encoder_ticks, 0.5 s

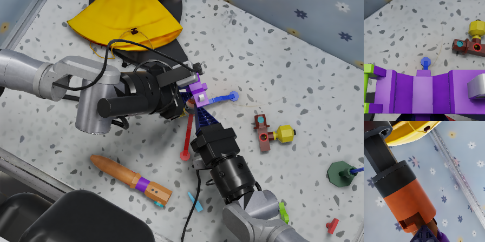R joints -60 -58 97 -101 91 37 -83, 425 -14 187, 56 80 -22, -64 58 50, 0. L joints -66 55 -51 -123 51 67 48, 435 10 273, 53 -46 -71, -67 -74 -2, 14. Camera 191 -101 1317, 16 9 -98, 48 -87 0
1370,1389,3156,902,3084,2466,1098,0,1296,2676,1463,645,2623,2812,2598,14

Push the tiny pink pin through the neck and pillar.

1372,1371,3160,888,3094,2471,1106,0,1296,2671,1462,645,2631,2807,2600,0
